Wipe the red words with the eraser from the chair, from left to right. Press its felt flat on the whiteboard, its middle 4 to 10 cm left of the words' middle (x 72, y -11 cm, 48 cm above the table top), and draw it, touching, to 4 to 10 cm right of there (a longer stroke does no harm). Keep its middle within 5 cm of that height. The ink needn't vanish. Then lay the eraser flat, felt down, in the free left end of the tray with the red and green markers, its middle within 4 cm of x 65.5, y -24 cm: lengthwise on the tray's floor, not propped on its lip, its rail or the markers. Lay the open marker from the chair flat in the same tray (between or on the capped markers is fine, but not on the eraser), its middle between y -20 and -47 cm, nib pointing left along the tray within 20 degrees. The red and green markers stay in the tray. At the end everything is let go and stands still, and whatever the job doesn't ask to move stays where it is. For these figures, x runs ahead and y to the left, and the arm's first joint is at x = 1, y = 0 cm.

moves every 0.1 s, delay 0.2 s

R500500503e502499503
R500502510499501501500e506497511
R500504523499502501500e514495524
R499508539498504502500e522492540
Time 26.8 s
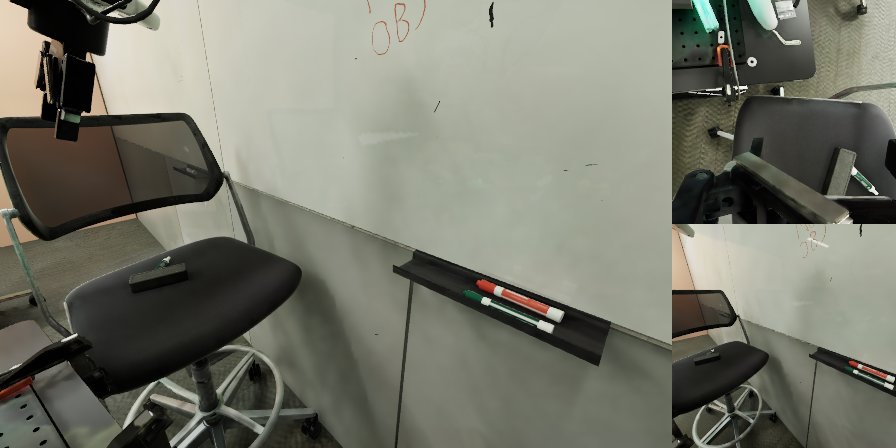C522 R402511356462592491428477566089e389413256

R498512556497505502500e531492559
R496520570495507503500e537494576
R495531581493509504500e540500592
R494544588492510504500e540508605
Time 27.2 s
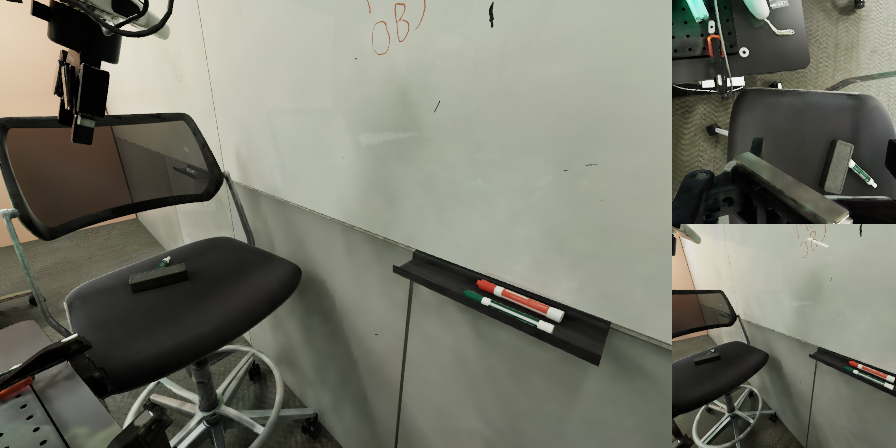C522 R402513364462592491430478568089e393412263

R492557592491511504500e537520614
R490570593490511502500e531532618
R487581590489512501500e524544618
R485590585489512499500e515555613
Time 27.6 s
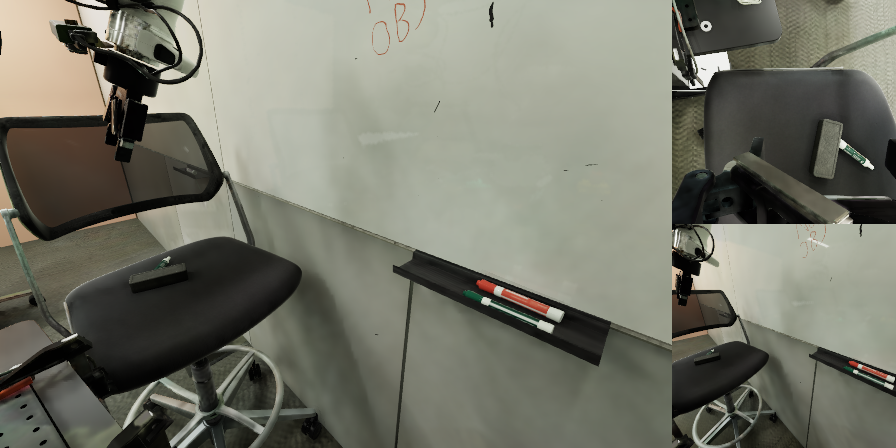C522 R400528388459591489438481576089e403415291

R484597577490512498500e507564605
R483599568491511497500e500569594
R484596557492510496500e495570581
R485588547493509495500e491568567
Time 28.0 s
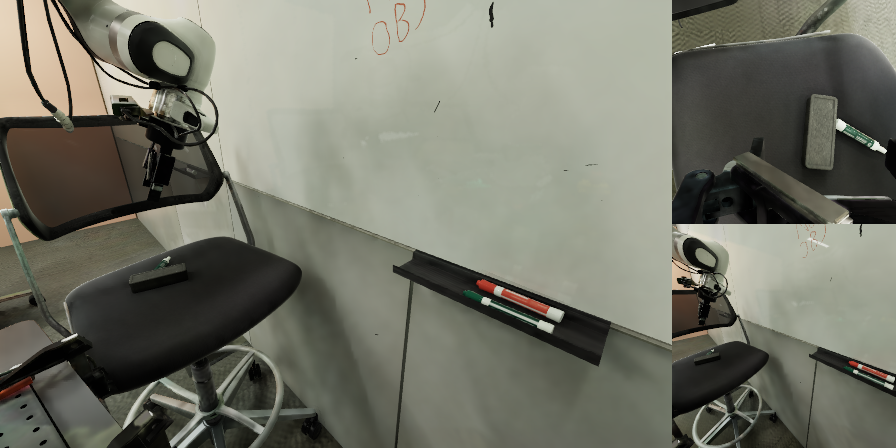C522 R395555408460590484446491583089e407428319

R488576539495508495500e489561553
R490559531496507496500e490550539
R494539524498505497500e492536526
R498519519499504498500e494522515
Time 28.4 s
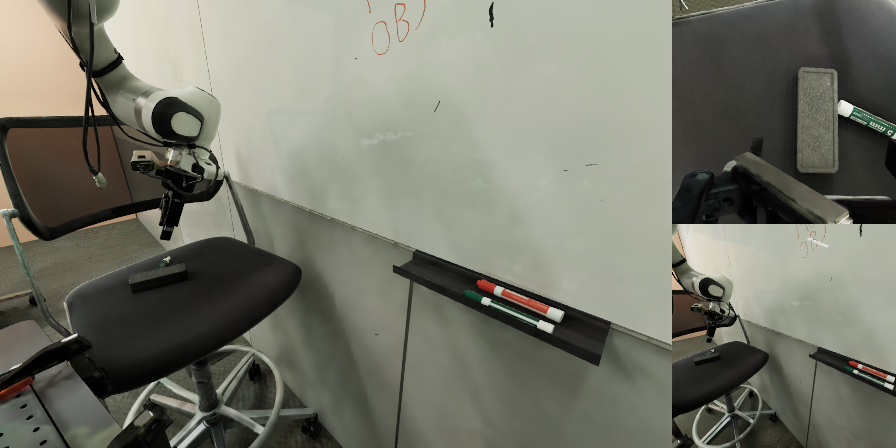C522 R391578416462590480450498587089e406443335

R500505516500503499500
R501498513
R500495510
R500496507
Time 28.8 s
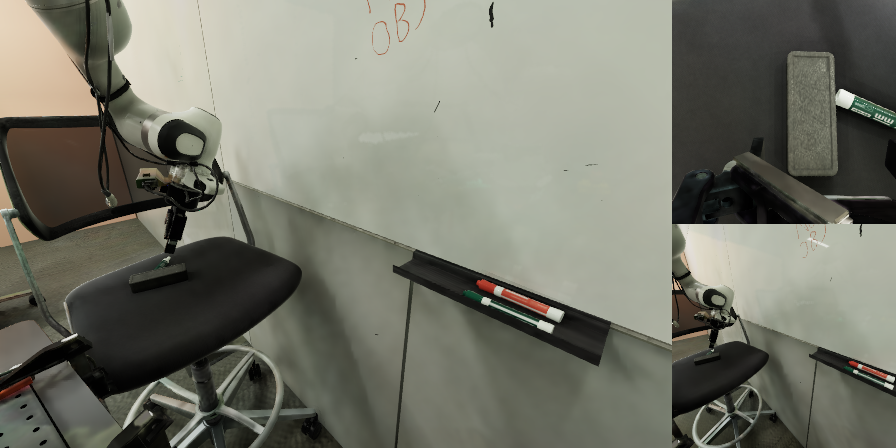C522 R390587420464591480452501588089e405450341

R499497505
R499498504
R499499502
hold
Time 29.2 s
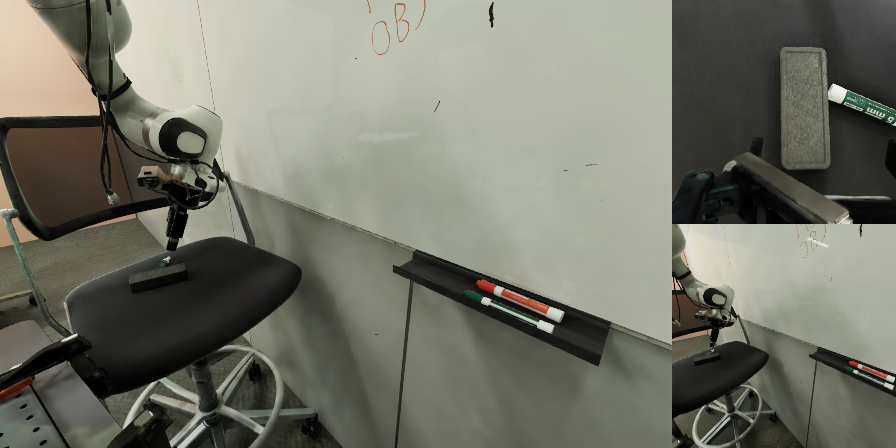C522 R391586421464591481454500589089e405451341

hold
hold
hold
hold
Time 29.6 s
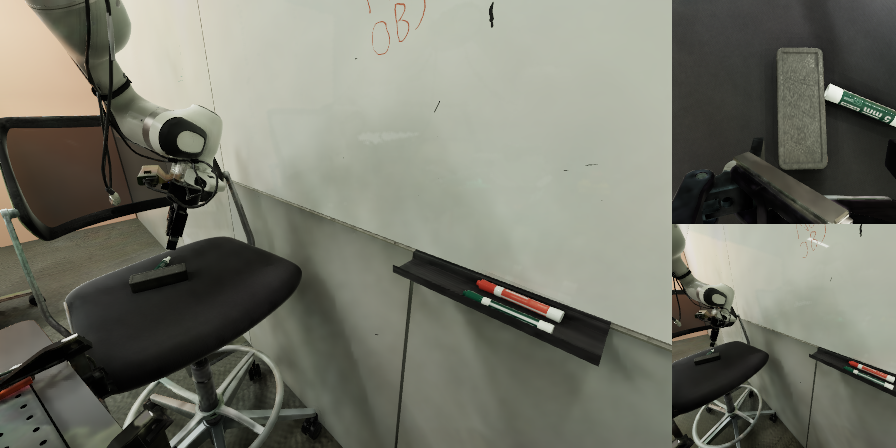C522 R390586421464591481454501589089e404451341

hold
hold
R491519493501499501500e496507504
R475554480500497501500e487521512
R470572472501496500500e482529516
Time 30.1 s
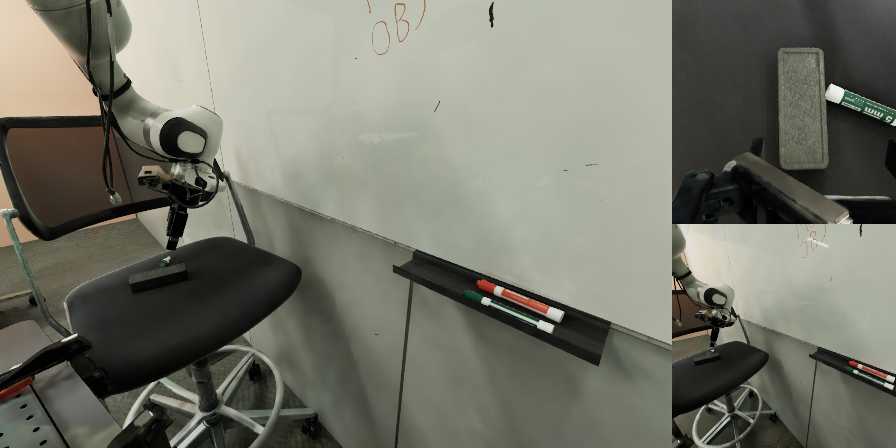C522 R390586421463591480454501589089e403453342

R477563477502496499500e484525513
R489541485502497498500
R500515496503498498500
R505499503504499499500
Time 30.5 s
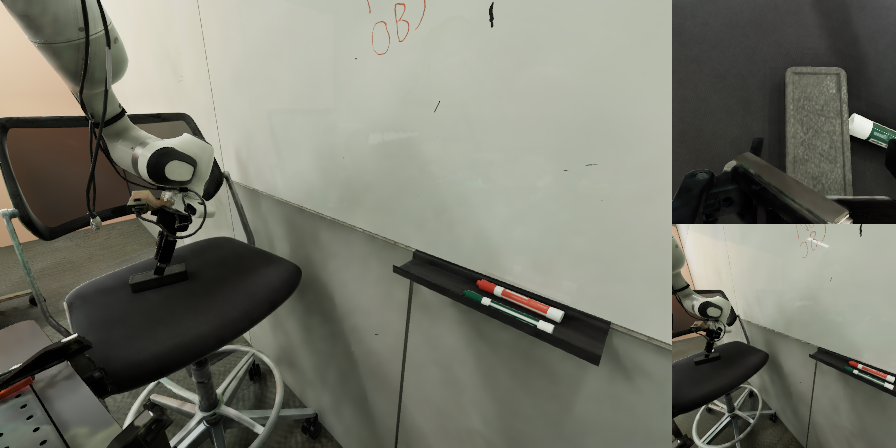C522 R382602414462590477452502588089e401458345

R506494506504499499500
R505494504504499500500
R502495501503499500500
R501497498
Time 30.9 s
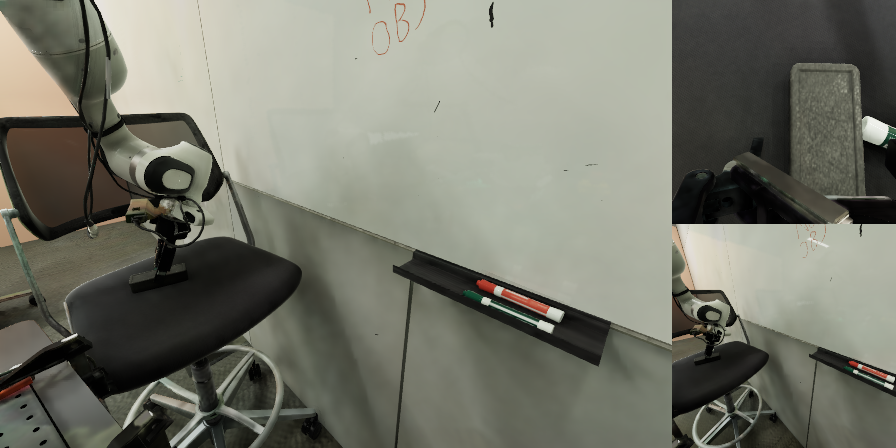C522 R382605414463590478452502588089e399460346

R500499495
R500500494
R499500495
R499499498
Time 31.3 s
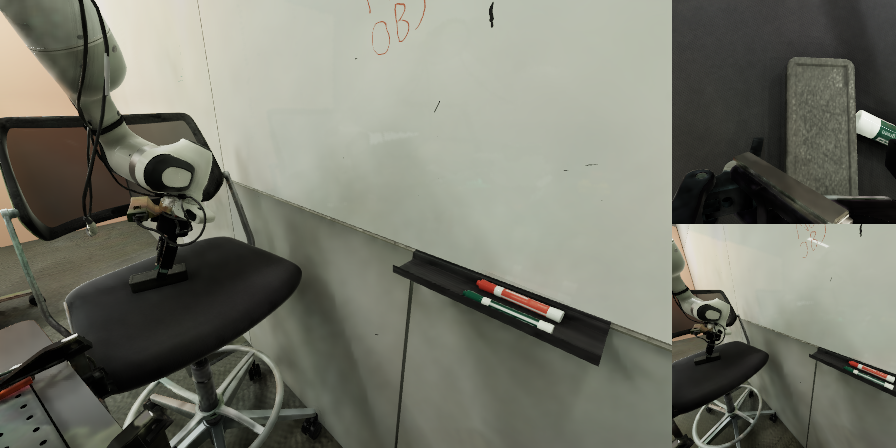C522 R383604415464591479451500587089e399459346

R498499500
R498499501
hold
hold
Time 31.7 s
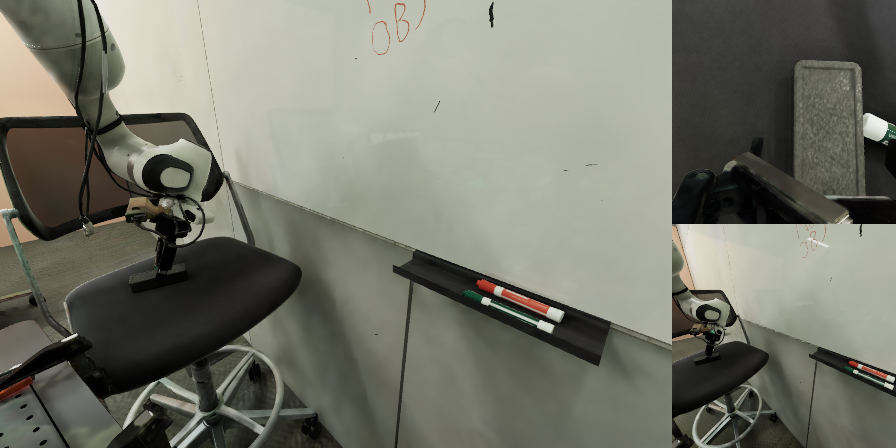C522 R383604414464591479451500587089e399458345

hold
hold
R501501501500500500460
R500501501500500500460
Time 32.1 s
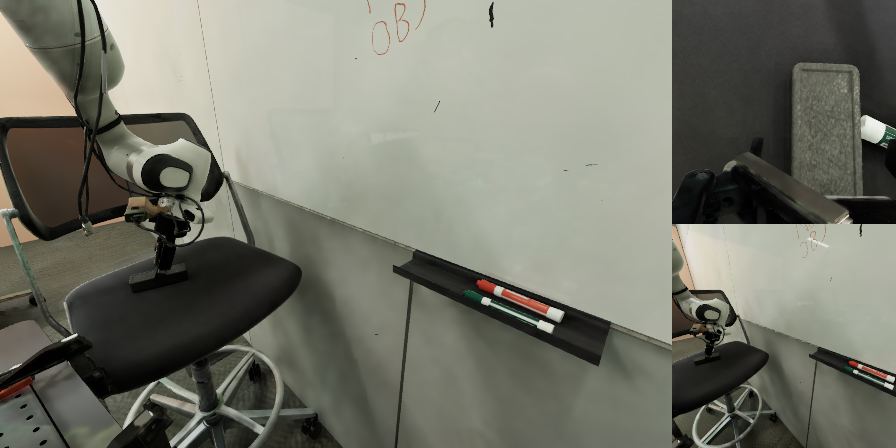C522 R382604414464591479451500587089e399458345

R500501500500500500460
R500501500500500500460
R500501500500500500460
R500501500500500500460
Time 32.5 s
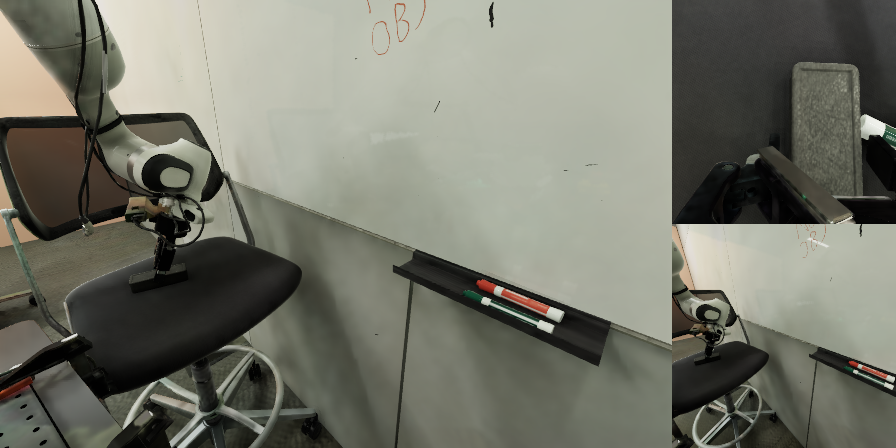C522 R382604414463591479451500587063e400458345

R500501500500500500460
R500501500500500500460
R500501500500500500460
R500501500500500500460
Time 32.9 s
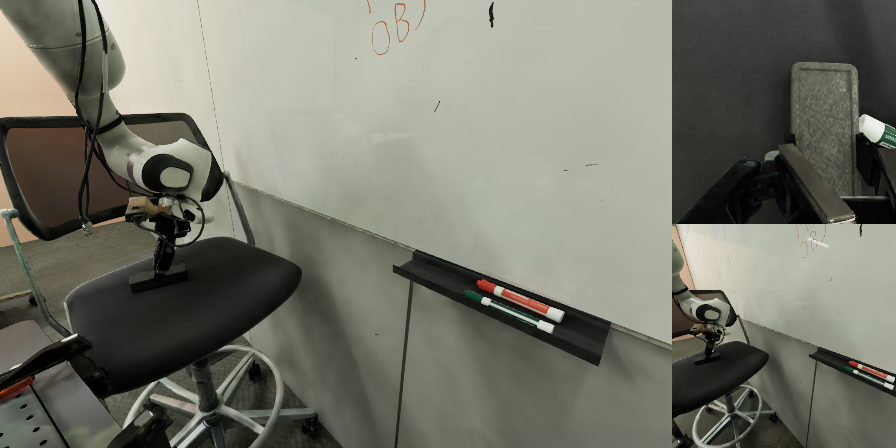C522 R382604414463591480451500587047e400458345

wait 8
R502485500
R503469499501501500490
R509447497505505503490
R515427494510510505490
R523415490514512507490
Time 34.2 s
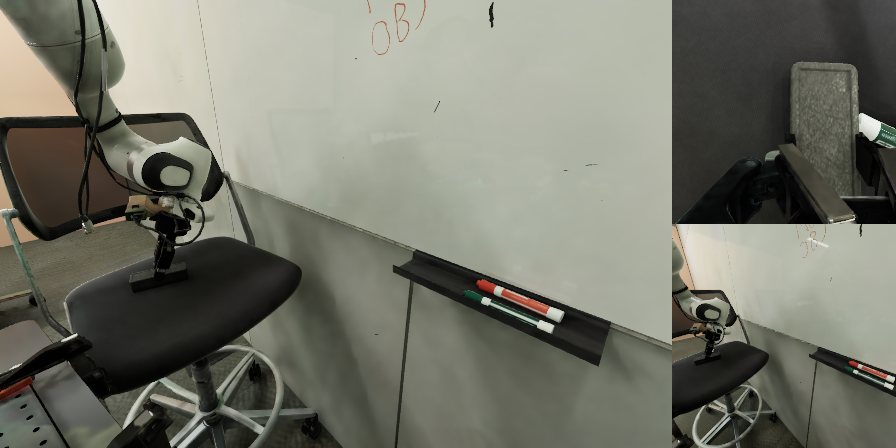C522 R383601415463591481452498588046e401454343

R519432486511509505490
R521433481511509505490
R523435480513509505490
R528431480515511506490
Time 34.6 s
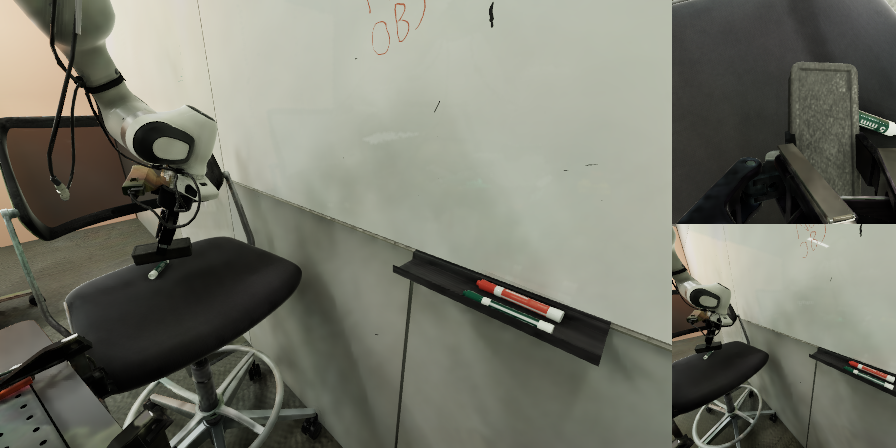C522 R390581416456590497463485592046e405440333

R535427479517511506490
R539423478517511505490
R541423478518511504490
R540424479518511504490
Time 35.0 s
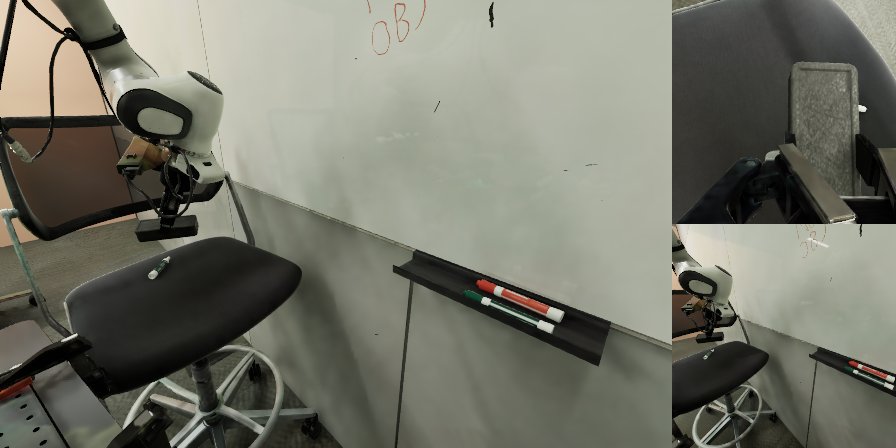C522 R400563413452586517476468592046e408427318

R540427480519511503490
R542429480519511503490
R544430481519512502490
R545431482519512502490
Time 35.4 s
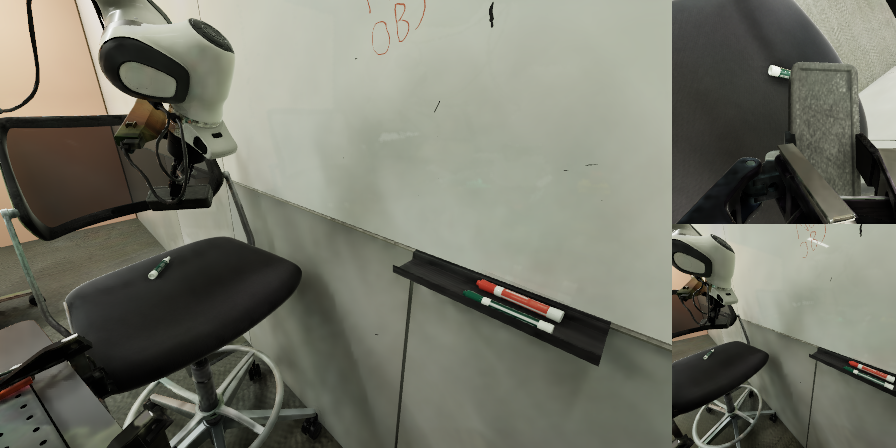C522 R412546410452580536487453587046e409418303

R545431483519512502490
R544431484520512502490
R545431485520512502490
R545431486521513502490
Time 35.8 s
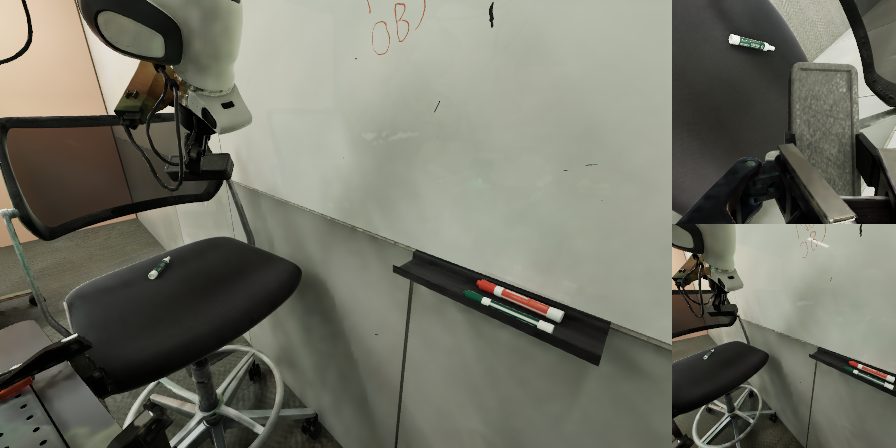C522 R430526405461571559500436577046e406413285

R546432487521513501490
R547433488521514500490
R548434490521514498490
R550436491520515497490
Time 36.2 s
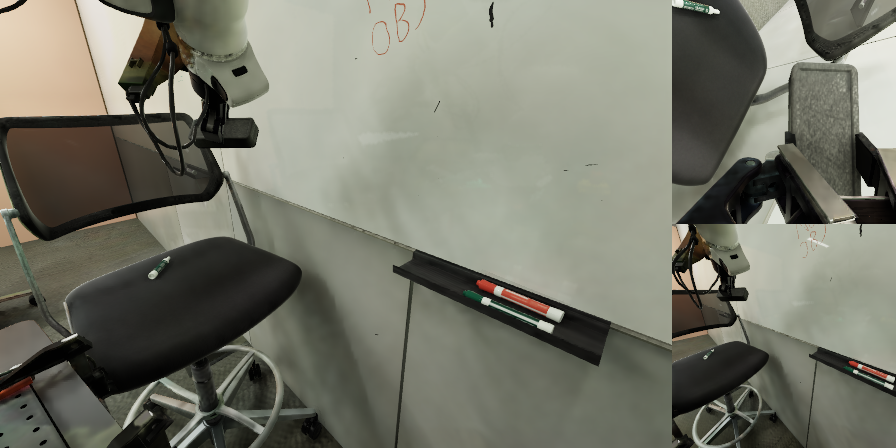C522 R444511402471560575509424565046e403411274

R553438493520516496490
R555439494519517495490
R558440497519518493490
R560440500519518492490
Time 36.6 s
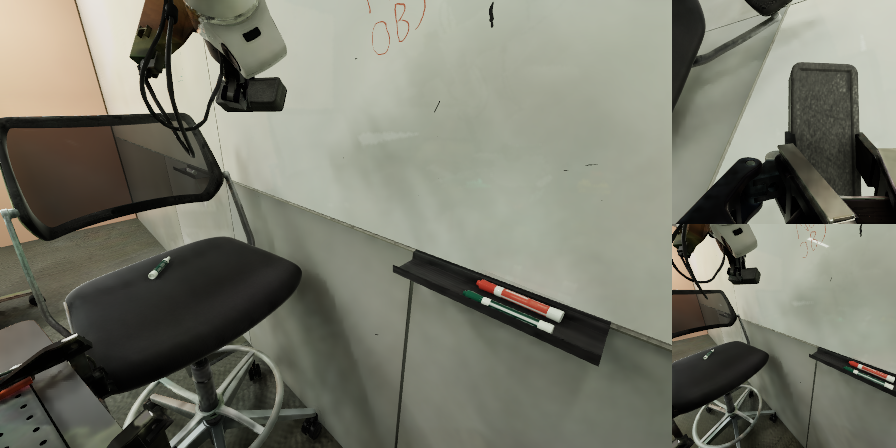C522 R461494399487545588516413547046e401411266

R561442504518518491490
R561445506518517490490
R559450510517517489490
R558454513516517488490
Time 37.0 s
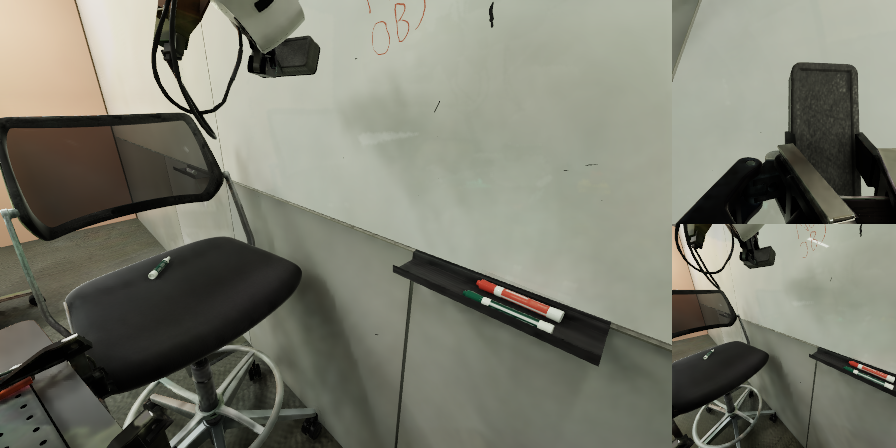C522 R477480397508529595516405527046e399411262

R556462517515517488490
R554467521514517487490
R549473525511512489490
R543477528508508492490
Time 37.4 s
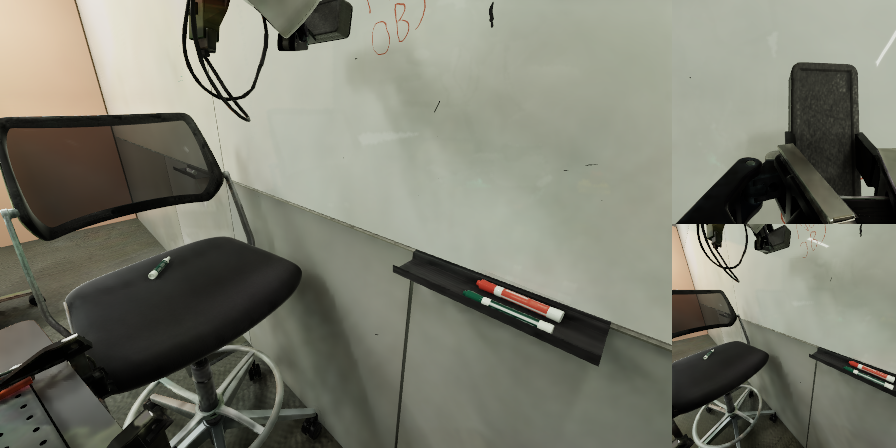C522 R492468398528512595509401509046e401411265

R538479528506504494490
R532482527505502496490
R527484526504500496490
R523486523504500497490
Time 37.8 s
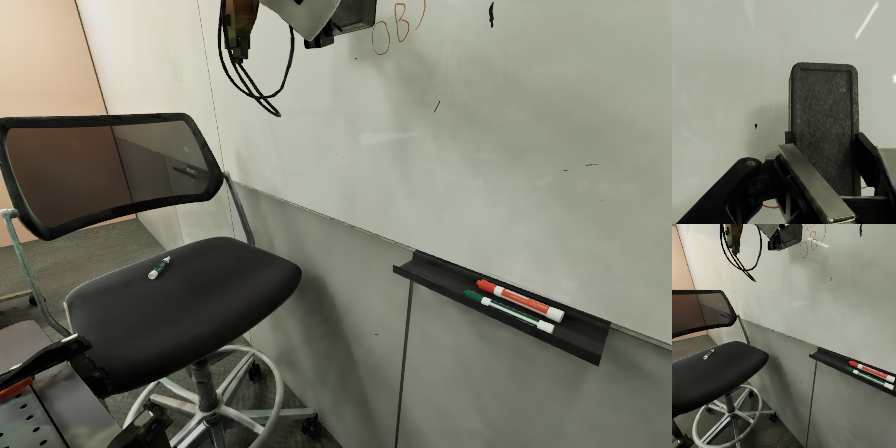C522 R502465402538505593503400504046e404411271

R518486519504500497490
R515486517504500498490
R514486516504499498490
R514485516504499498490
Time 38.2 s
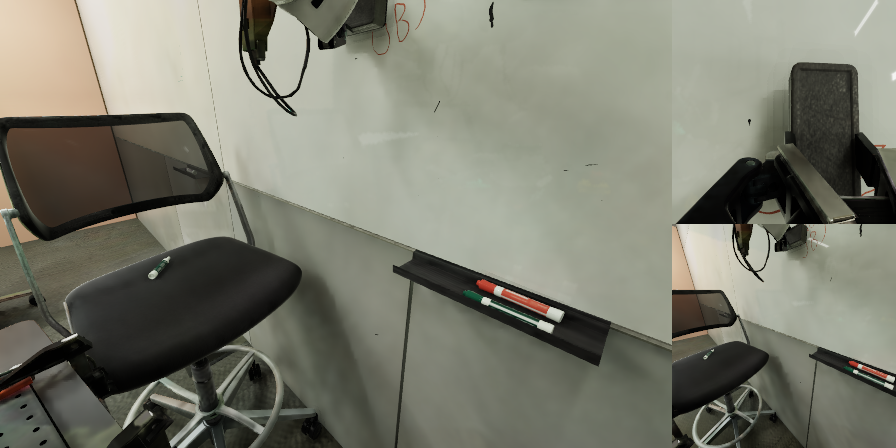C522 R506465406538504592502400504046e407411276

R515486516504499498490
R515486516504499498490
R513487514504499498490
R511487512504499499490
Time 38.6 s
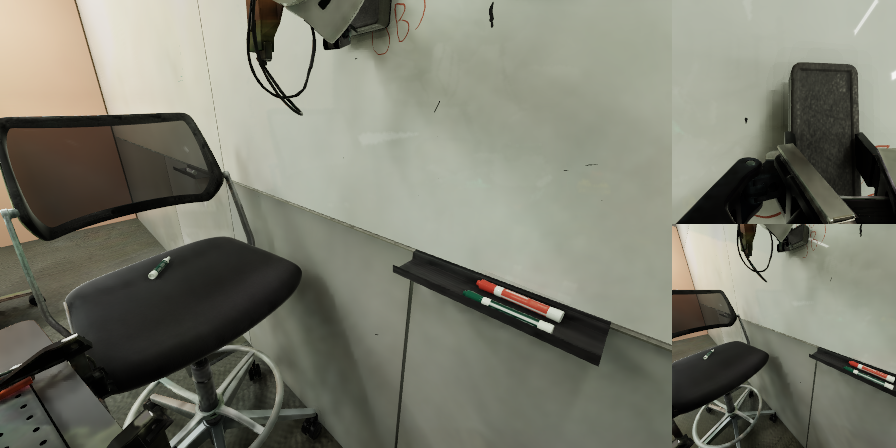C522 R509465408539504592501400504046e409412279

R509486511504499499490
R507486510504499499490
R507485509504499499490
R507486509504499499490
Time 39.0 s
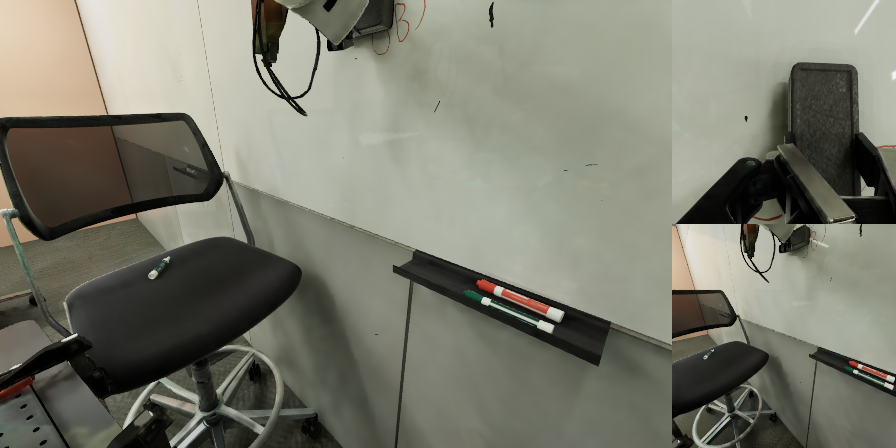C522 R510465409539504592501400504046e410412280

R507487508504499499490
R507488508504499499490
R507488508504499499490
R516488498504499499490
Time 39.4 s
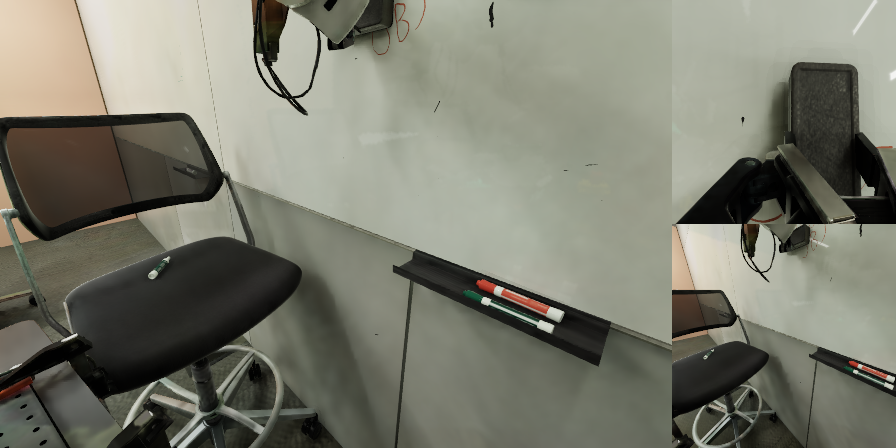C522 R510464409539503592501400503046e410412280

R525488489504499499490
R535488479503499499490
R543489471
R550490464
R554491460502503501490
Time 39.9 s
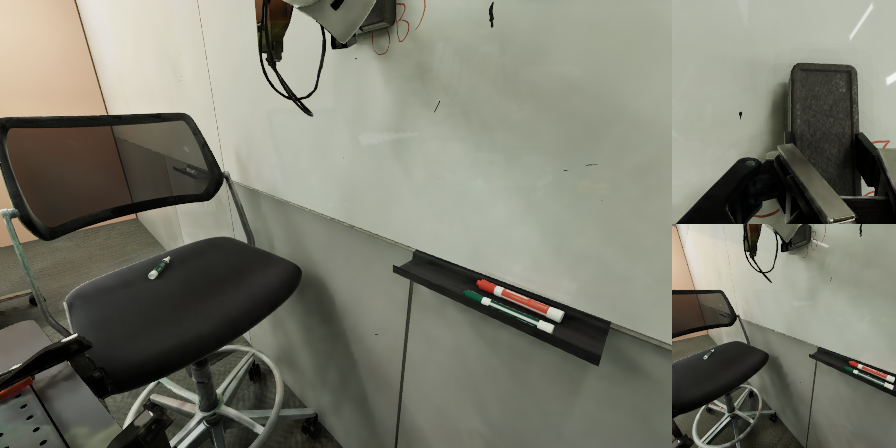C522 R511464407536502593500400502047e410412280

R556492458502503501490
R556493459502503501490
R554494461502503501490
R549495467501503501490
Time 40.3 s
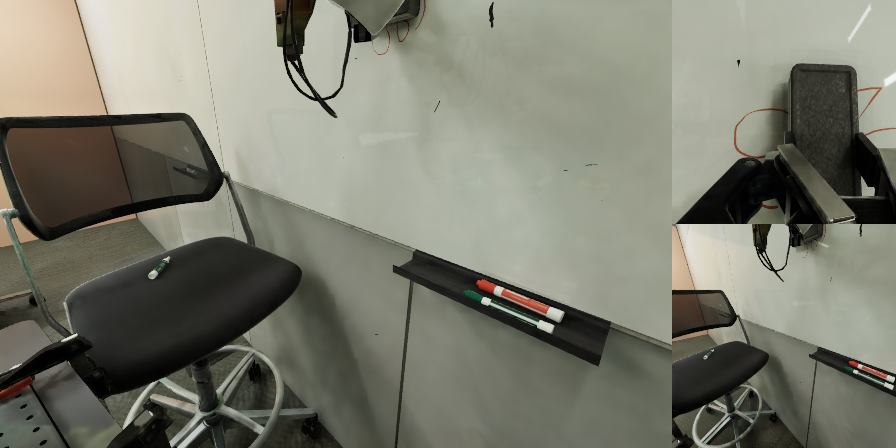C522 R521463397535501594499400501047e411412278

R542498474
R531499486
R526499491
R523499494
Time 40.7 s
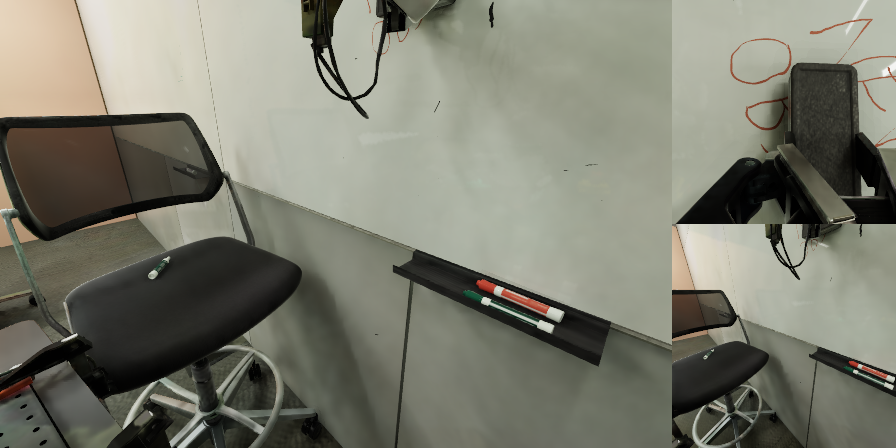C522 R530462387538500593499400500047e413412277

R524499493
R524499492
R524499492
R524499493
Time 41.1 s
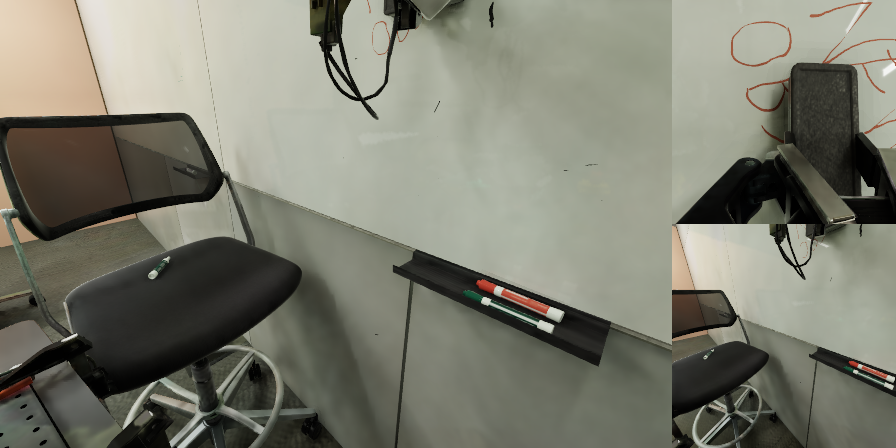C522 R532462385537500593499400500047e413412277

R523499493
R522499494
R520499497
R518499499
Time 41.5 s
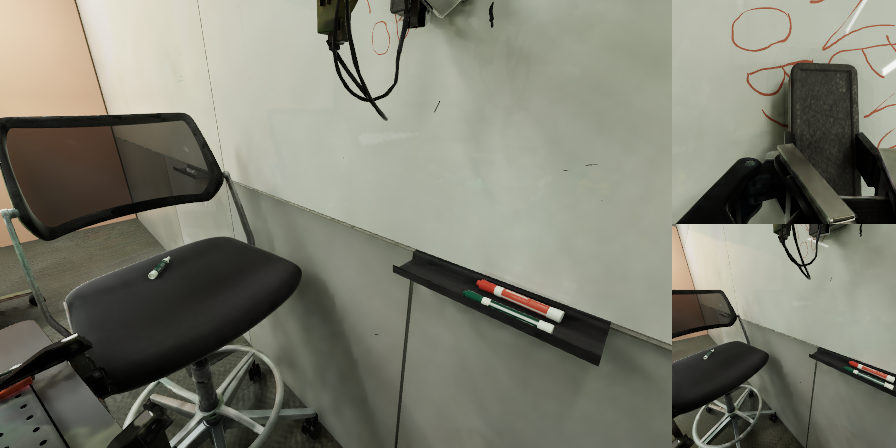C522 R534462382538500593499400500047e414412277

R517499500
R517499500
R517499500
R517499500
R517499500
R517499500
R506502491
R496506482
R488515474498500503490
R479523469496500505490
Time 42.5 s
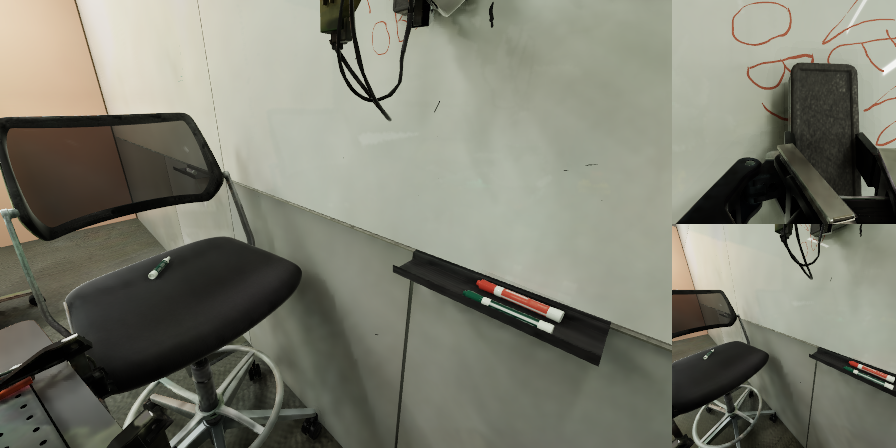C522 R535462381538500593499400500047e414412276

R473530469492499509490
R471534470490499512490
R475537474488499514490
R479539476487499515490
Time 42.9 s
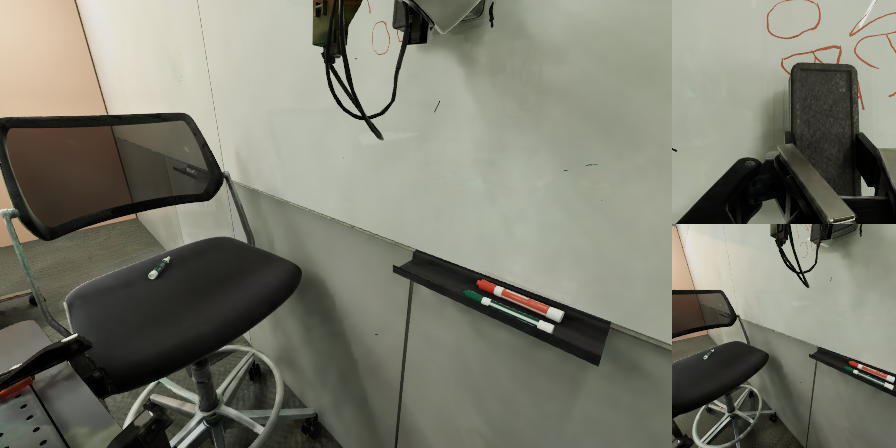C522 R533470375539506592505400505047e413412274

R484542479486499515490
R488544481486499515490
R492545484486500515490
R496548486486500515490
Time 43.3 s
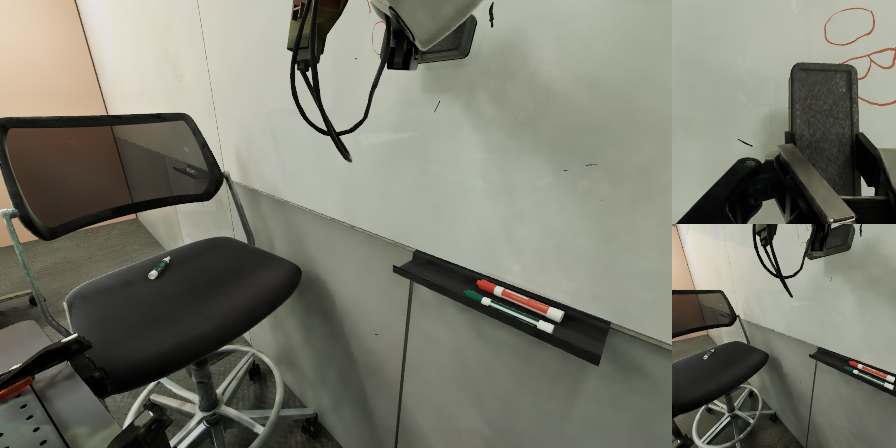C522 R529484369535526590521404519047e411412273

R500550488485500516490
R502552490485500516490
R506552492484500516490
R509551493484501515490
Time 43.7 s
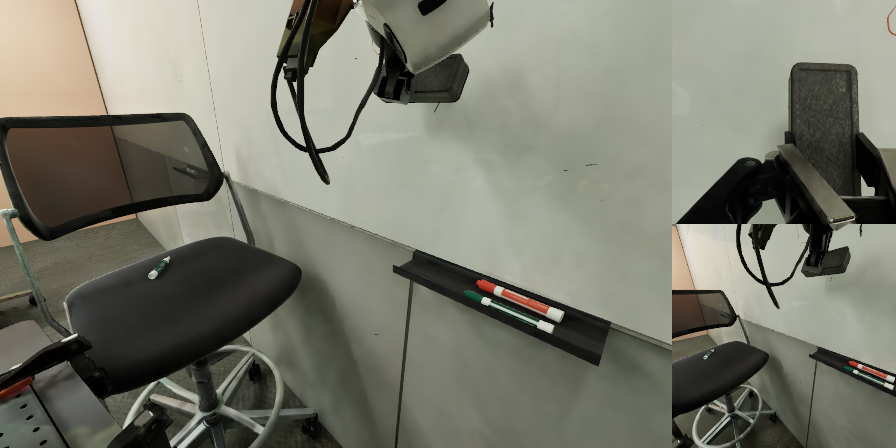C522 R527497365529542586535412532047e413412275

R512550495484501514490
R514549496484501514490
R515549497484501514490
R516549498485501515490
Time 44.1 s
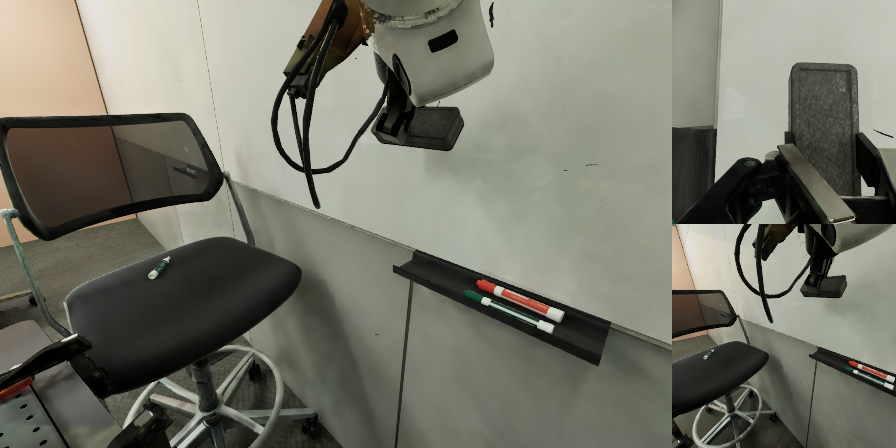C522 R527512364521558579548424544047e419414282

R516549500485501515490
R516549501485500515490
R515548502485499515490
R515548503485499515490
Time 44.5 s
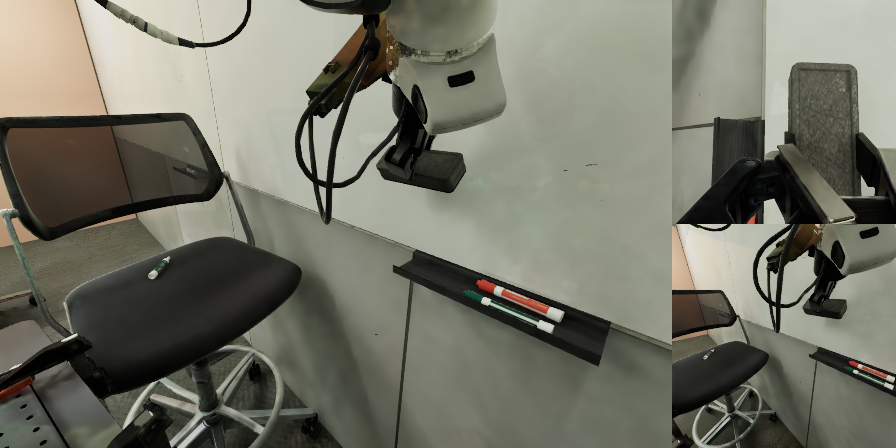C522 R530525363514570570557437552047e426418289

R516547504487499514490
R516547505487499513490
R516544505491499509490
R516539505494499506490
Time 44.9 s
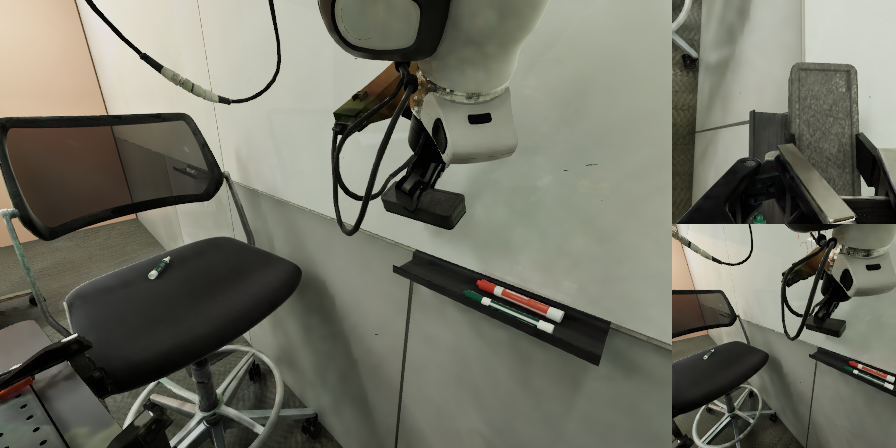C522 R533540364503580560565453559047e434424298

R514531504497499503490
R510518504
R508511506
R507507508
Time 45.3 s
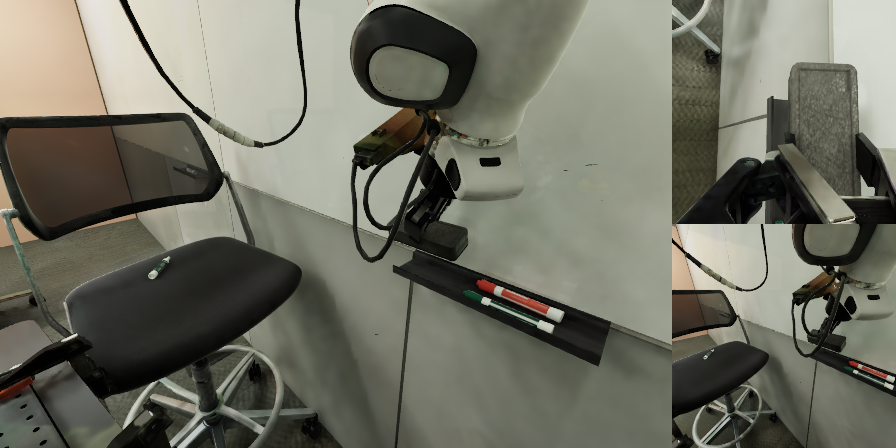C522 R536554364498584554568461563047e441432305

R506506509
R506506508
R505505507
R505505507
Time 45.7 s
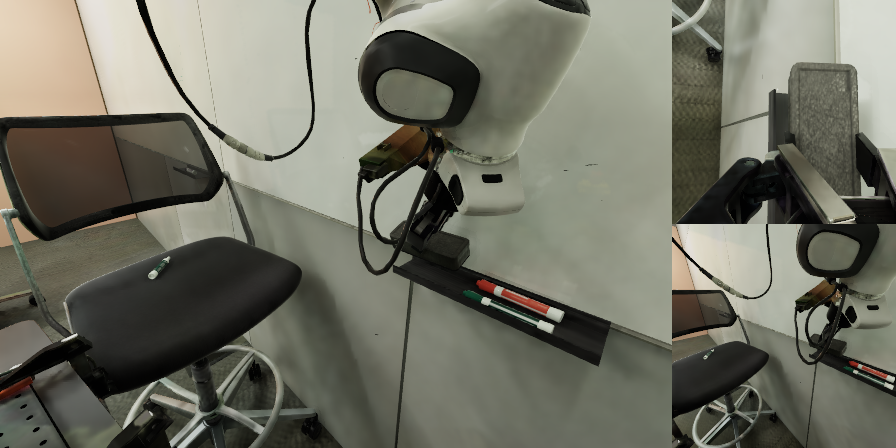C522 R537557365498584554568462562047e444435307

R505505506
R505504506
R505502506
R504499505
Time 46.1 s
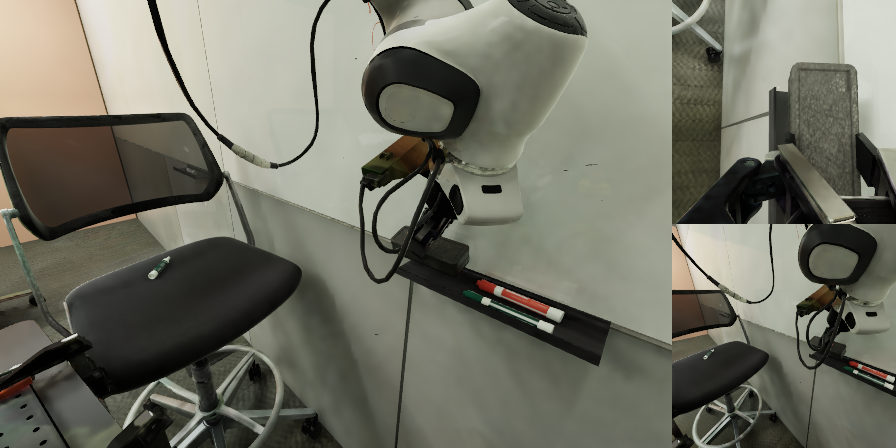C522 R538560365498584554569462562047e445437308

R503496505
R503495505
R503494505
R502495504
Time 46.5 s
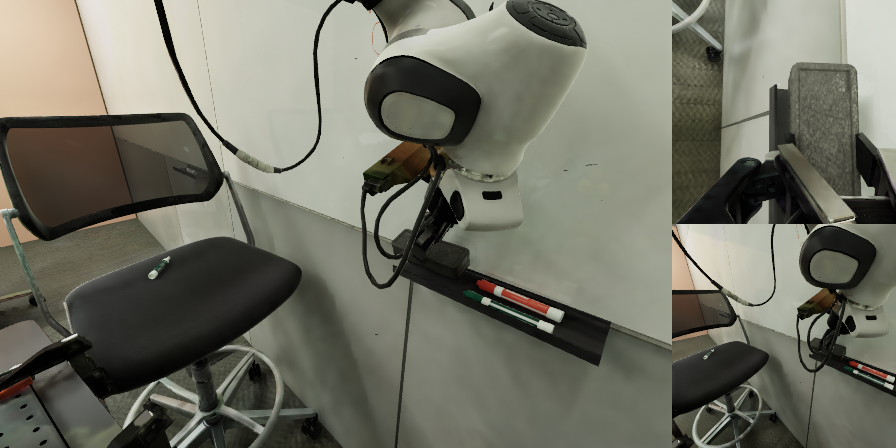C522 R539561365497584554569462562047e446438309

R501496504
R500497502
hold
hold
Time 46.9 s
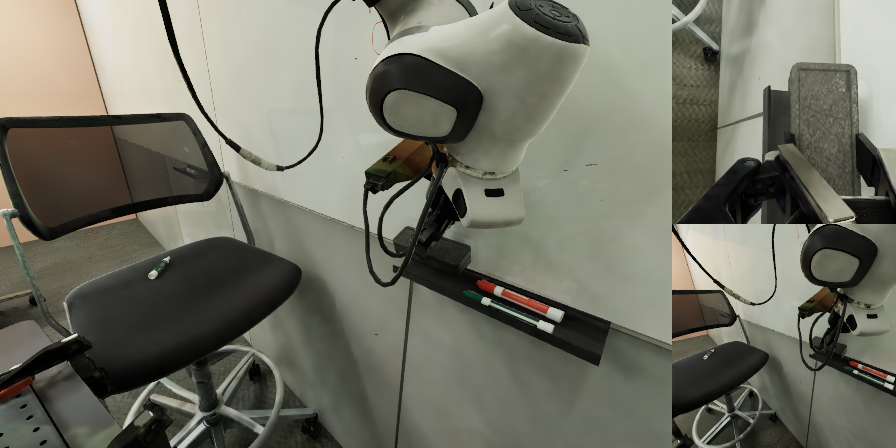C522 R539560366498584555568461563047e446438309

hold
hold
hold
R500507500
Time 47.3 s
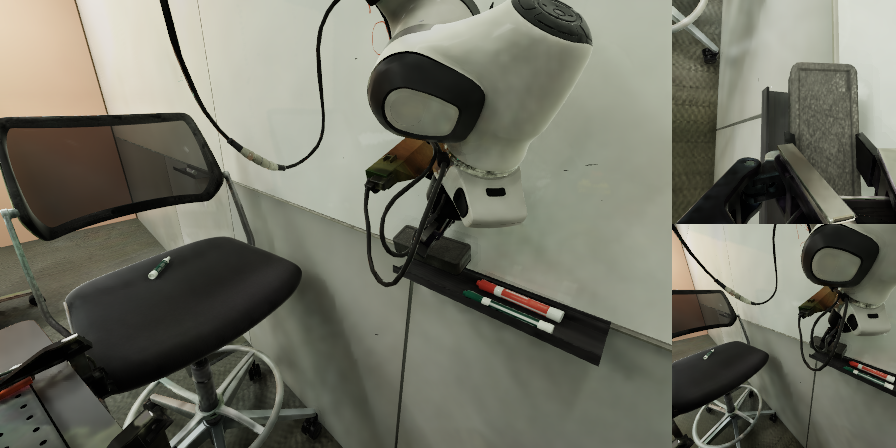C522 R539560367497583555567461563047e446438309

R501512501
R501516501
R502516500
R503514500
R504512500
R503511500
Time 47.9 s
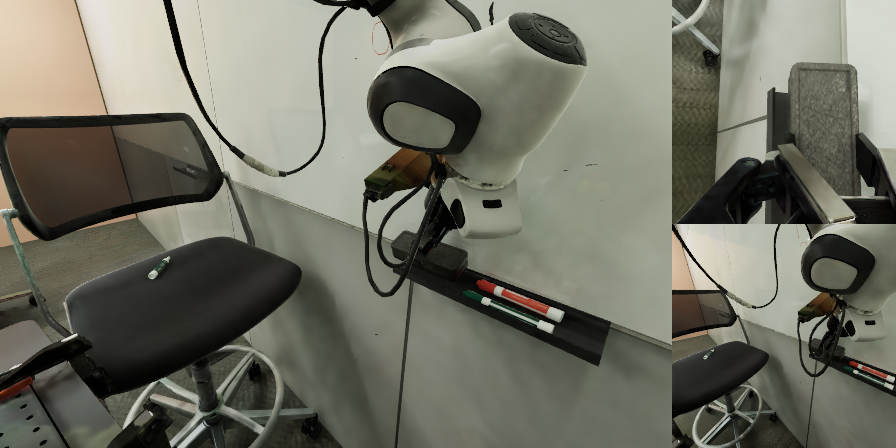C522 R539564367496583555568461563047e448440310

R503510499
R503510499
R503507499
R503505499
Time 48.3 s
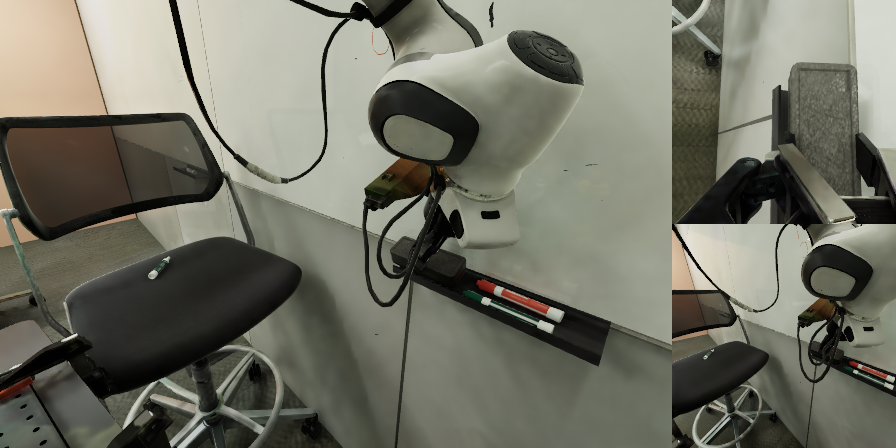C522 R538567367496583556568461563047e449441310

R504503499
R504502499
R504502499
R504502499
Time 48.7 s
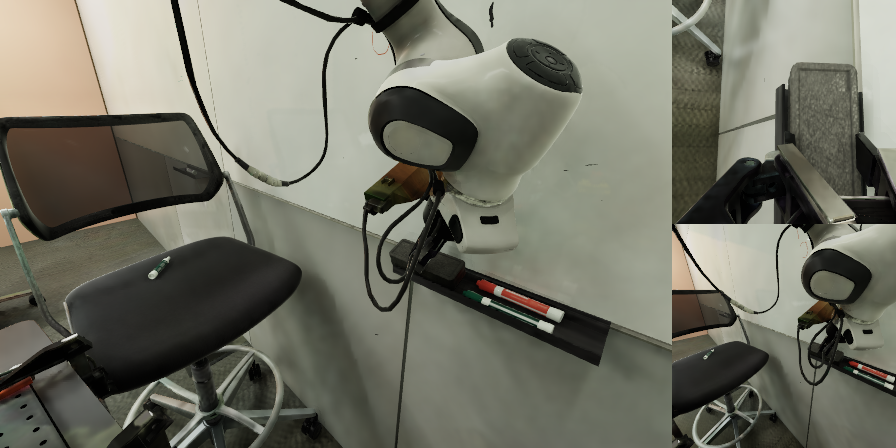C522 R538567367496583556568461563047e449442310

R503502499
R503502499
R502502499
hold
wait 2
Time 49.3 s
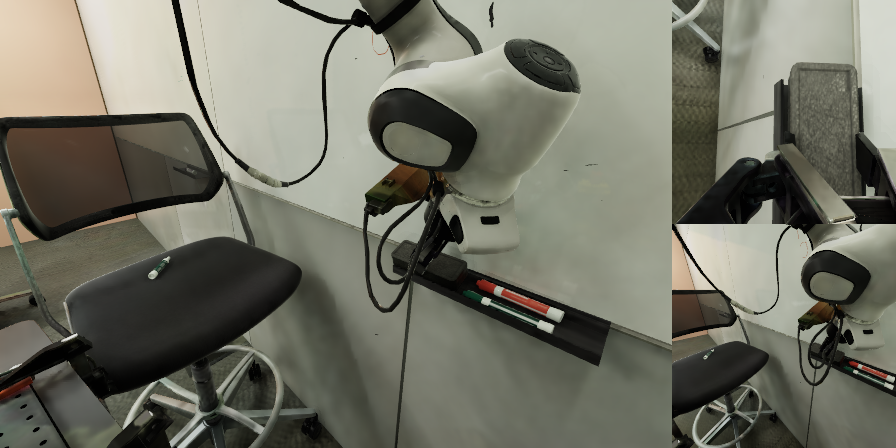C522 R539568367497583555567461563047e449442311

hold
hold
R494484496500500500514
R489469492500500500513
R475463494499498501513
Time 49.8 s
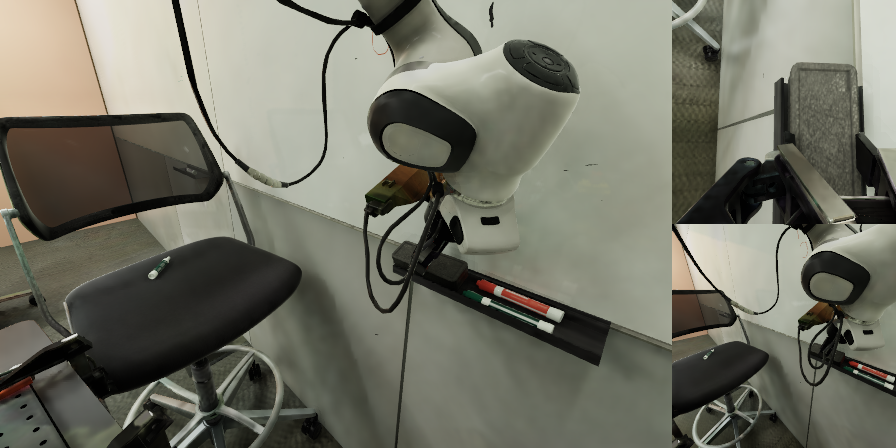C522 R539568367497583555567461563047e448441310

R460461495498496501507
R458470495498497502500
R450478498496492502500
R446485498494487502500
